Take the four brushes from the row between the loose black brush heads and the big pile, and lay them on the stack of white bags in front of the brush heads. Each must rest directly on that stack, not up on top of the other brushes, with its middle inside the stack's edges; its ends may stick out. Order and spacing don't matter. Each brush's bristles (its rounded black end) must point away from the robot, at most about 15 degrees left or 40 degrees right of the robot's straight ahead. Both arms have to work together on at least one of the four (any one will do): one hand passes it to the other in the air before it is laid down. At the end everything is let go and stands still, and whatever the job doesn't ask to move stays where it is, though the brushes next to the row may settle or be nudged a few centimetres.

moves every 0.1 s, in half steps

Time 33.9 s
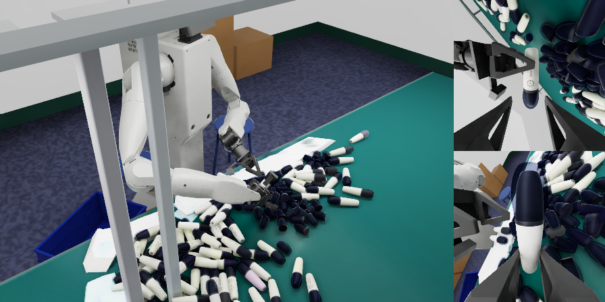C534 R536788600514559580574548452029e421741563 L536774611561539431526572564058e511778754

L528520476502500499495
L536526468
L537522470
L531514474
L523510477
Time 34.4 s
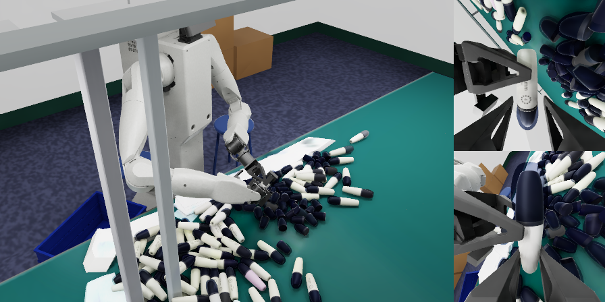C534 R536788600514559580574548452029e421741563 L544780604561539431527572564054e513778749

L511504488501498497470
L505500497502498499470
L501500502500500500483
L501500502500500500489
L501500502500500500489
L501500502500498500489
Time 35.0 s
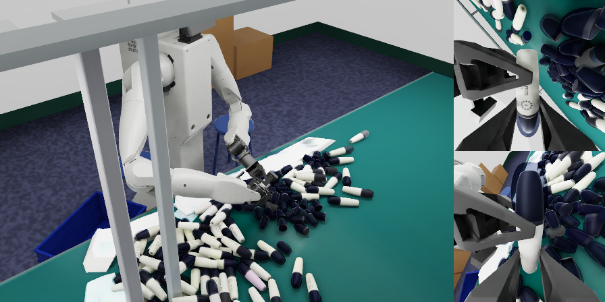C534 R536788600514559580574548452029e421741563 L545780603561539431527571565035e513778747

R500500500500500500518
R500500500500500500518
R500500500500500500514
hold
hold
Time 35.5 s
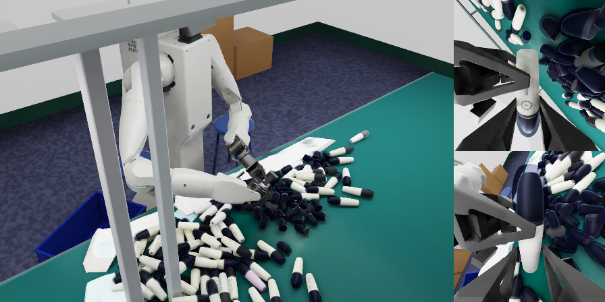C534 R536788600514558580574548452045e421740563 L545780603561539431527571565035e513778747

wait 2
R495486479
R492472460
R486466437496496498496 L495490513
R487462424491492494500 L490480528
R489472435490492492500 L490478528
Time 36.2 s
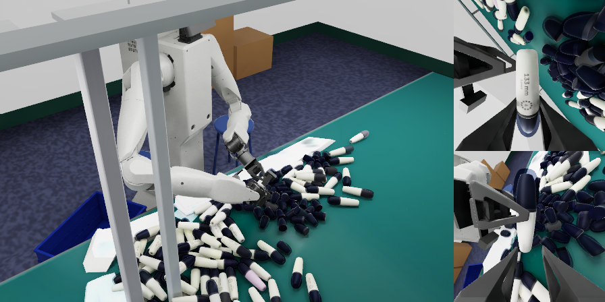C534 R533781591512560579577545455042e420736560 L542777604561539431526572564035e513778749

R487496456486484490500 L487490548511508502490
R483518471483476490500 L479496565521516505490
R487522485487482495500 L485494556515514504490
R489518488487480492500 L489506548518514505490
R487520480482472488500e508476487 L482522548527520511490
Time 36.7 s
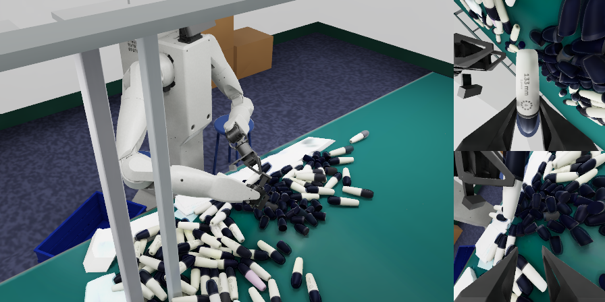C534 R529785585503569573587534464042e420732558 L537777615550552431530565570035e517774758

R485524474478470486500e507470486 L471522554531526513490
R486520469478470486500 L481518557531526510490
R485520467479470483500 L485516556530524509490
R483522468478470486500 L483514553528524510490
R479528473479470487500 L478516553529526511490
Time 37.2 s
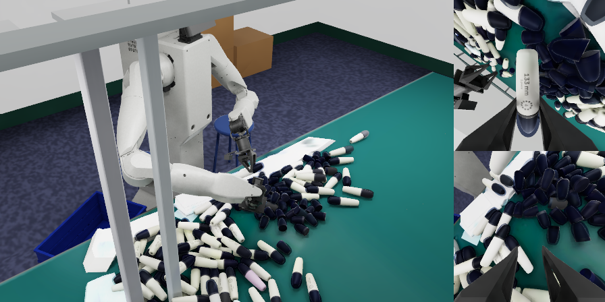C534 R524792578495581558597517484042e421728555 L528783628526575439540549577035e524769766

R480528477479470487500 L479516555529526511490
R483526478480470485500e490478490 L483514553528524510490e521480517
R482524474478470486500e489476488 L483516553530524509490e521482513
R481520469478470486500 L477518552529526511490
R484518470480470485500 L477516552529526511490
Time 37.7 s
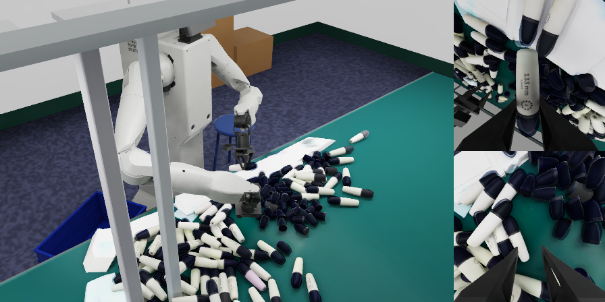C534 R520800572492591541599504509042e418725554 L521787640505590457552534578035e530765768

R482522474480470485500 L481518554528524510490
R479528476479470487500 L478518553529526511490
R477530477479470487500 L478522553529526511490
R479528476479470487500 L481524554529524511490
R478526479480472489500 L485542546526520509490e544464501
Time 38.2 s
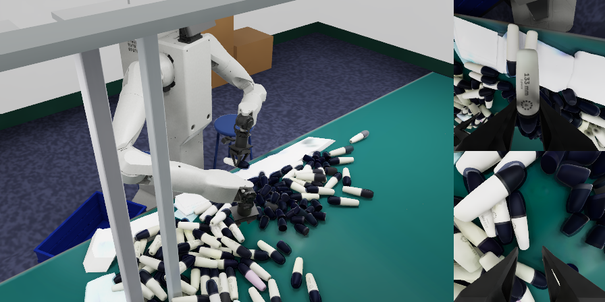C534 R517805566497598521594496535042e414723553 L513793653486597482566522572035e535761768

R478526481484476491500 L490554536519516506490e546462503
R481522486488480493500 L505552528516512502490
R488514493493488497500 L517540518509506499490
R493506500 L508536509e517484503
R497502502 L503532505e519482504
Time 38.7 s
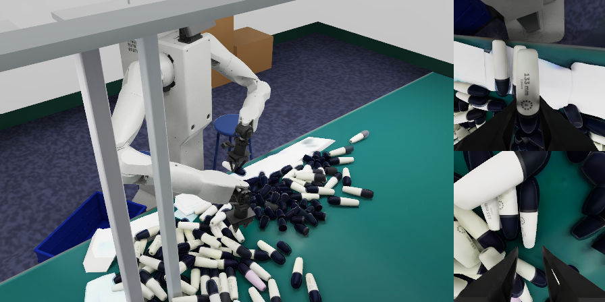C534 R514808563499599513589495545042e411723552 L510804657482598492571519568035e540756768

L510526508
L517516503
L511516505
L504518507e513488501
L504518507e514486500
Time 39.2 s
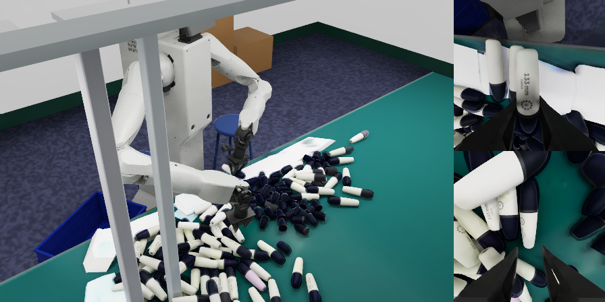C534 R514808563499599513589495545042e411723552 L510809657482598492571518568035e542755768

L510518508503500501490
L515510504
L511506505
L508500504
L506500505
L506500505
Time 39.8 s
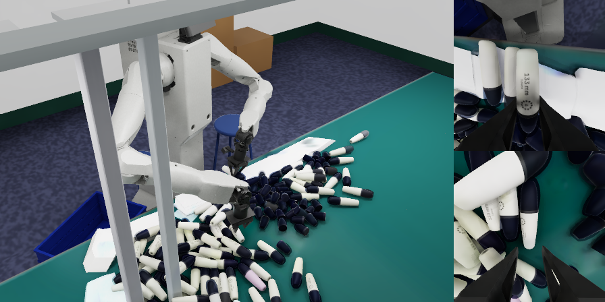C534 R514809563499599513589495546042e411723552 L511811658482598493571518568035e543754768

L505500504
hold
hold
hold
R499522503 L507512503499502498490
R497544507 L512524504499504498490
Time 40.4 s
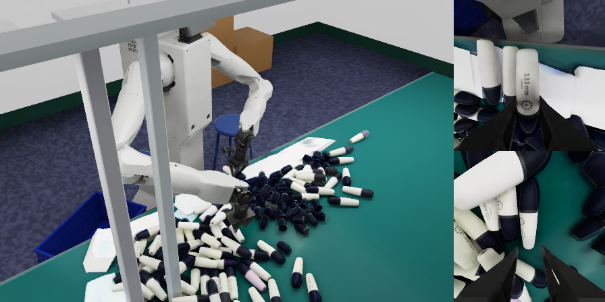C534 R514810563500599513589494546042e411723553 L512812658482598492572518567035e543754768

R492558510 L512530507
R492560510 L507532507502502499490
R500540510 L499524506
R502526506 L493518504e506496498
R503512501500502500476 L492512503501500502514e508494497
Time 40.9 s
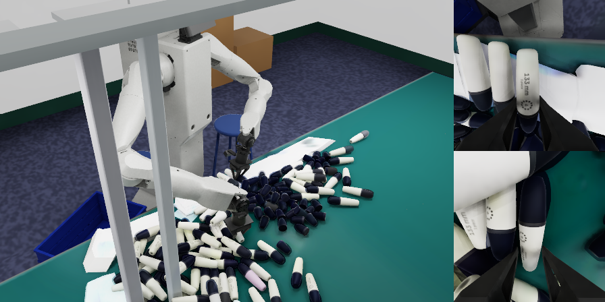C534 R513820565499599513589495546036e412727554 L512817659483598492573518566036e543754769

R502504499500502500476 L499506503502500499511
R501500497500502500488 L507500500502498499508
R501500497500502500489 L504500499
R502500499500502500489 L503504501
R502500499500500500489
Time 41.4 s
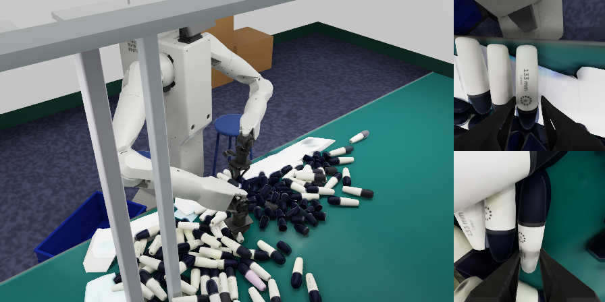C534 R513820565499599514589495546030e412727555 L513817659483598493573518566045e544753769

R500490500 L504478502
R500480500 L508452504
R500468500 L514430500496498498515
R499460503 L521422495492496496515
R503452498 L518424498493496497509
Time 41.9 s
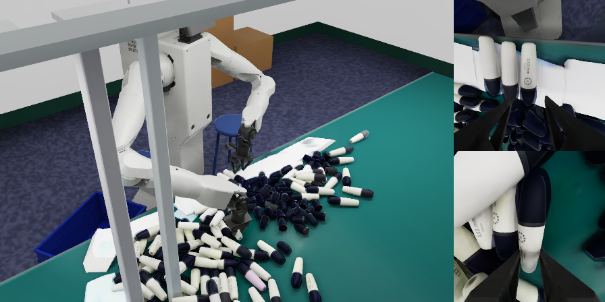C534 R511817567498599514589496546030e411726554 L515804659484598491572518567058e547750770

R507464496 L508456502
R506452498502504499490 L509472489492494496500
R505434504 L508476480486488493500
R509416503503504501490 L506472477483484492500
R514436495e495490496 L501482487491490497500
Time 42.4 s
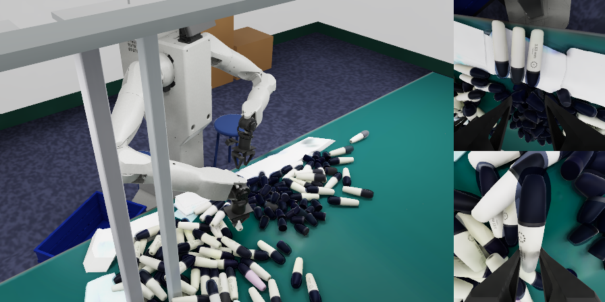C534 R512804567497599516590495544030e409722552 L518796655490597480567521571058e547748772

R517458508508516504490e508504502 L504486481485488496500
R516476528517526510490 L507480468476480490500
R515490543523530516490 L510474464472476487500
R527490540522530514490 L502476464474478491500
R530486537521530513490 L503476462474478491500
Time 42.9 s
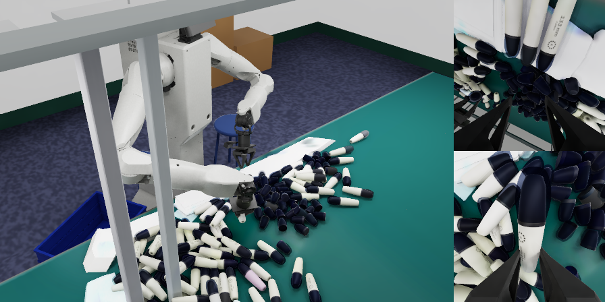C534 R516798574493595531598500521030e414724553 L522790647505592460555531577058e544750773

R528484534521530513490 L505474458472476490500
R525488534522530514490 L500472457470478491500
R524490535522530514490 L497474456472478490500
R524490535522530514490 L500474457472478490500
R522488536522530514490 L499472452472478490500
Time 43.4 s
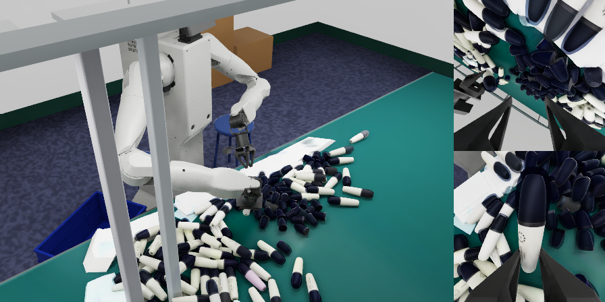C534 R522794582493586550599511495030e419727555 L526783637525577442543545578058e539755772

R524488535522530514490 L499472455472478490500
R524488535522530514490 L497472453470478491500
R525490536522530514490e512506504 L497474453470480491500
R525488536522530514490e509506503 L501476456472478490500
R524488532521530513490 L501476456472478490500
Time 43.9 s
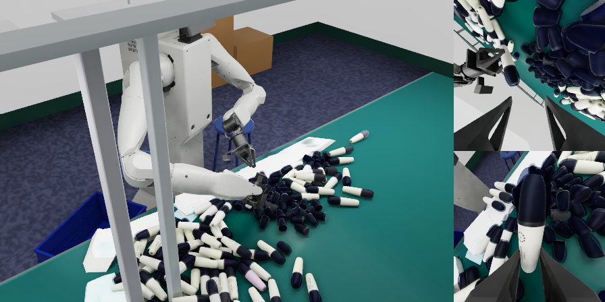C534 R527792591498574567592527472030e422730557 L530775626547556432533561572058e533763767

R527484532521532513490 L496476455473478492500
R524486532521530513490 L502484450476480492500
R516494530518524512490 L505490451479484495500
R512498525514518510490 L508496458485488496500
R512494518512514507490 L507502468492496498500
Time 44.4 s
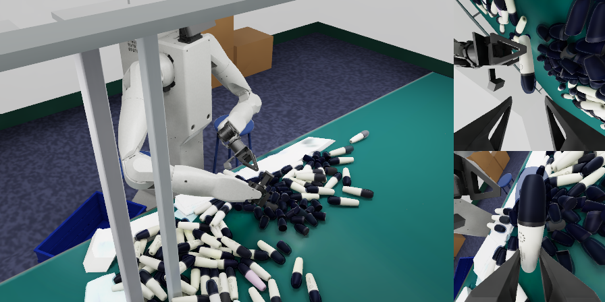C534 R532789597508564576581541458030e421734559 L533771617560540431527571565058e527769758

R512492514509512503490 L506508474
R510494510507510503490 L506510481
R505496511505508504490 L505506482
R506494508507506503490 L504502481497500499500
R507494510507506503490 L505502482
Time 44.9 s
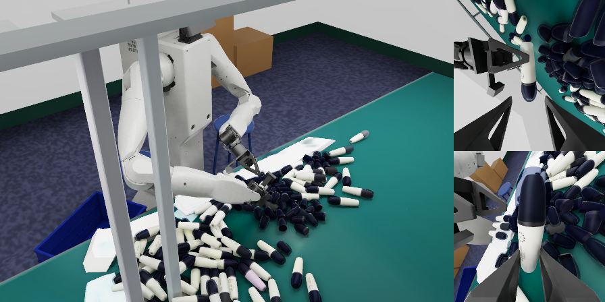C534 R534789599512560579576546454030e421736560 L535774613560540431527571565058e527770755

R510492510507506503490 L506502484
R507494510504506502490 L506500484
R504496507 L501498487
R502496503 L497498492
R501494502 L494496495
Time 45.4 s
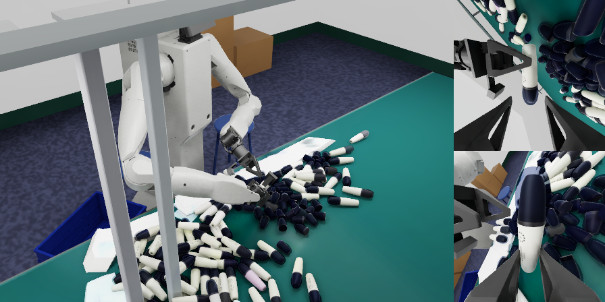C534 R535789600514559579574548452030e421737560 L537775612561539431527571565058e527770754

R501494502 L494498495
R501494502 L495498496
R501496502 L495498496
L495498496
L498498497
hold
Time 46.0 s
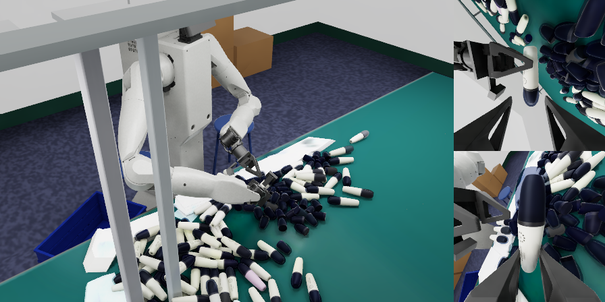C534 R535788600514559580574548452030e421737560 L536774611560539431527572564058e526770753

hold
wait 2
L514512488499502503495
L529522475498504504495
L540528470499504503500
L539526469
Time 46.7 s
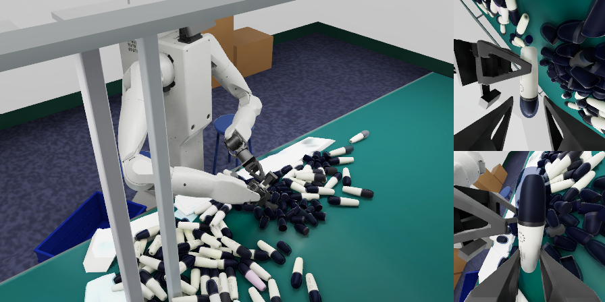C534 R535788600514559580574548452030e421737560 L541778606558540429527573563054e527770752

L529520471
L520514472
L509506484498502501470
L503500493498500501470
L501502502500500500483
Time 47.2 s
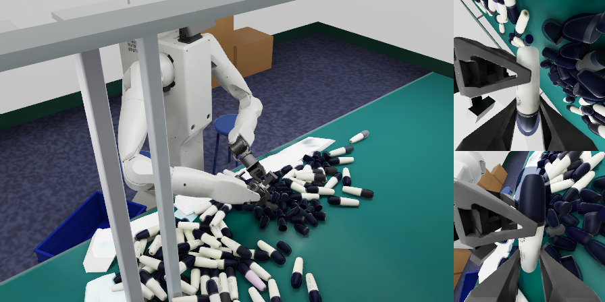C534 R535788600514559580574548452030e421737560 L545781602557540428527574562035e528770748

L501502502502500499489
L501502502502500499489
L499502503500500500489
R500500500500500500518
R500500500500500500518
R501500502500500500514
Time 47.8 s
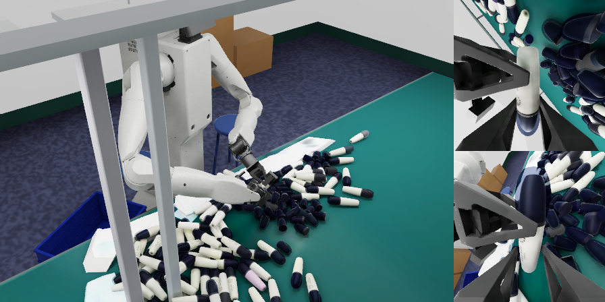C534 R535788600514559580574548452045e421736560 L545781602557540428527574562035e528770748

hold
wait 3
R497490485
R494480470
R492466452 L496490515
R494454434 L490478531
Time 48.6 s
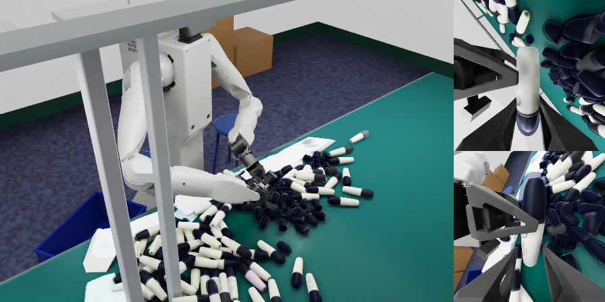C534 R534784597512558581574549454045e420735559 L543779603557540428527574562035e528770750

R496462445 L490478528
R496466445 L493490546511508502490
R490462446 L487494562519514506490
R493472454 L492490556515512504490
R499476462 L498500550518514505490
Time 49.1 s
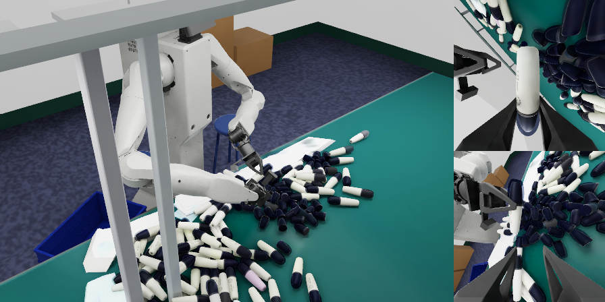C534 R532776585513558580574548453045e419729556 L540777614549549428529568567035e532765760

R495478465 L490516553526520509490
R496486476 L484516559528524510490e525468548
R499494484 L494514562529524507490
R500498493 L493516561530524509490
R499500496 L487516559531524510490
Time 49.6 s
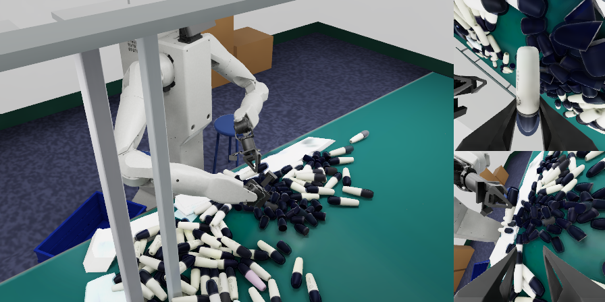C534 R532774581514558580574548452045e418727555 L534783628527571435539553575035e538758769

L489514558528524510490
Re500486493 L491512557528524510490
Re502484492 L493514561530524509490
R502496496 L492514559529524507490
R501498494 L489514558527524508490
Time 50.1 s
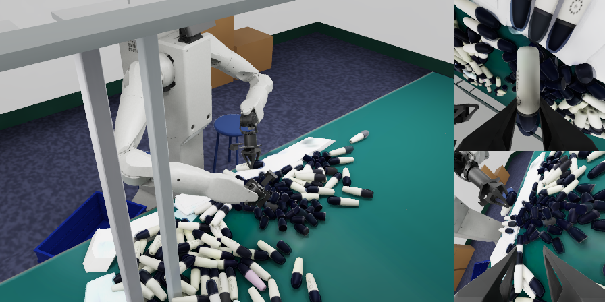C534 R532773582513558580574548453045e419726554 L530787642507588452551538577035e544750775

L489514558528524510490
L487518559529526511490
L489516558528526510490
L491518557530524509490
L492522559530524509490
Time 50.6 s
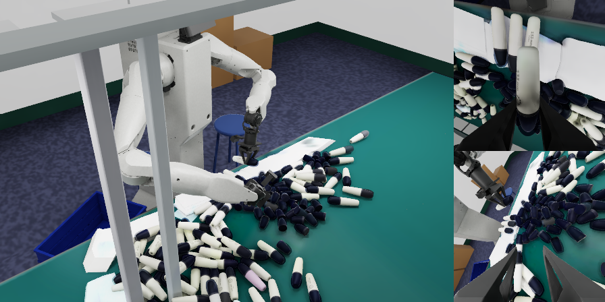C534 R532773581514558580574548453045e418726554 L525791657489597477566524572035e548745776

Re501488494 L491538547526520509490
Re501486494 L497548538519516506490
R501496497 L497550531516512506490
R503496498 L497542517509506503490
L499536506
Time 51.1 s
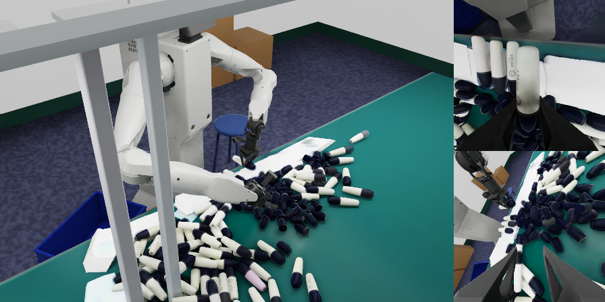C534 R532773581514558580574548453045e419724553 L524802665483598493572517567035e549744776

R499504503 L498532501
L493528500
L492522498e505496494
L494518499e510492493
L502514499
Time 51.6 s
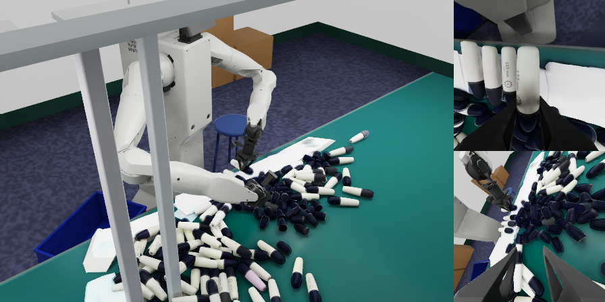C534 R532773581514558580574548453045e419724553 L521808666482598494573518566035e548745776

Re501488494 L509510496
Re501488494 L508512497
R501496497 L502510499
R501494497 L500506500
L497502499e508494494
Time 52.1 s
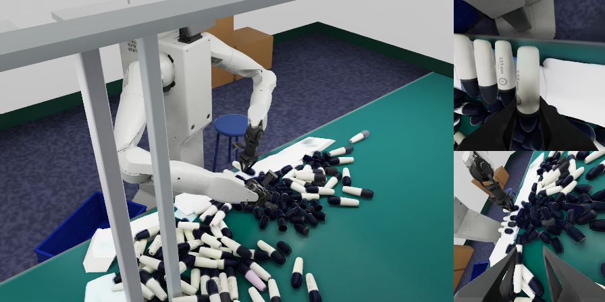C534 R532773581514558580574548453045e419723553 L523810665483598493572517567035e548744776

R497504502 Le508494494
hold
L503498498
hold
hold
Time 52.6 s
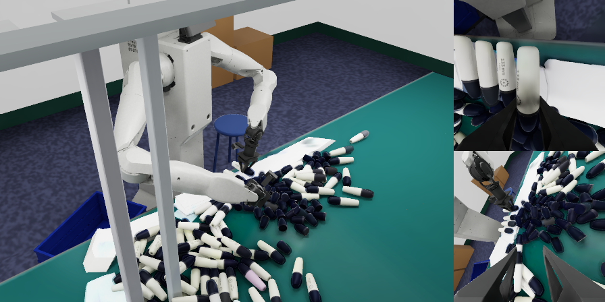C534 R532773581514558580574548453045e419722553 L523810665483598493572518567035e549744776

hold
L501514502
L503526501
L502532503
L493532504500500500490
L487526502
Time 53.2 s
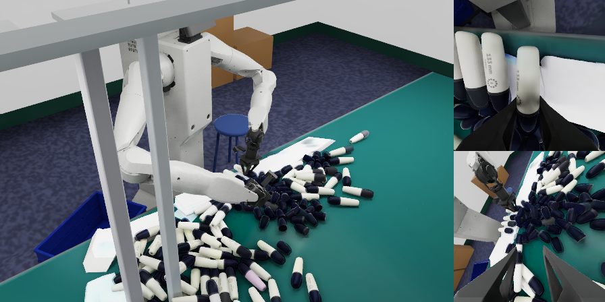C534 R532773581514558580574548453045e419722553 L525815665485598492572517568035e548745776

L487518499e504498492
L491510497501500502514e509494492
L498500497500500500511
L499500496500500500508
hold
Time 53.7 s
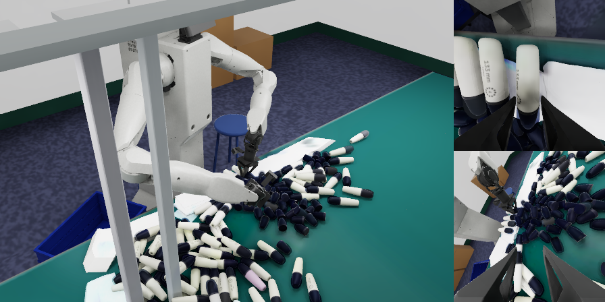C534 R532773581514558580574548453045e419722553 L523818666484598493572517567045e549744775

hold
L496500498
L500480500
L506460501
L513432505499500498535
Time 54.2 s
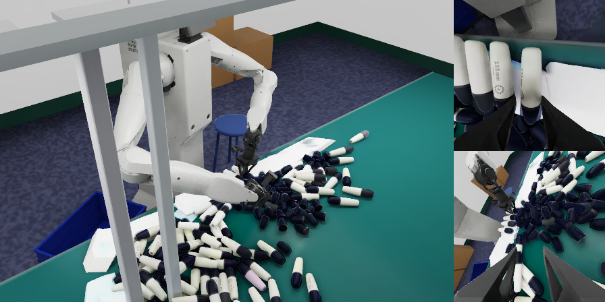C534 R532773581514558580574548453045e419722553 L522813665482598493572518567051e550743775

L522414507499500498535
L528408513501500497522
L529408511
L521426510
L517444508
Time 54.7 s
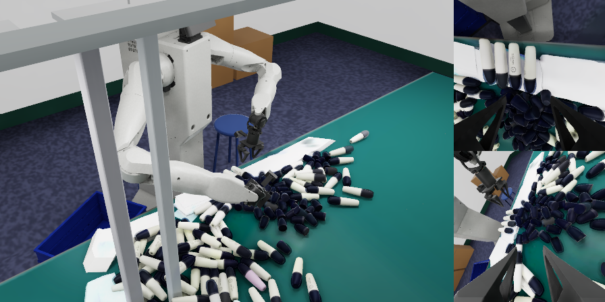C534 R532773581514558580574548453045e419722553 L526792666483598493572518567078e555735777

L512474507
L507494507
L504502507
L503502508
L502502506
L503502508
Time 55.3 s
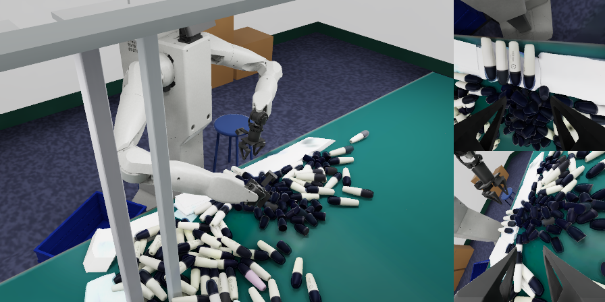C534 R532773581514558580574548453045e419722553 L528790666483598492572517567078e556733777

L501502504
hold
hold
hold
hold
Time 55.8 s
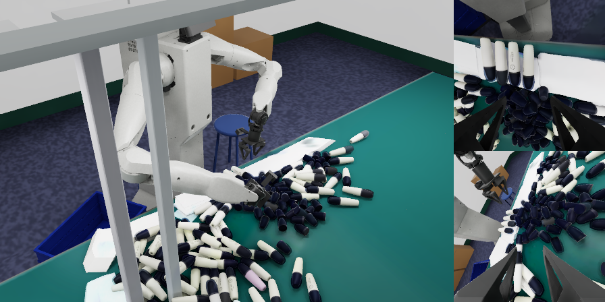C534 R532773581514558580574548453045e419722553 L528790667483598493572517567078e556733778

hold
hold
hold
hold
hold
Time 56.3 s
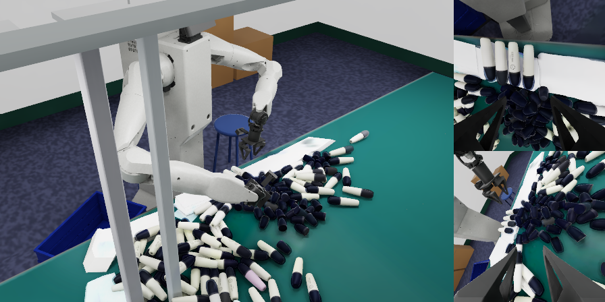C534 R532773581514558580574548453045e419722553 L528790667483598493572517567078e556733778

hold
hold
hold
hold
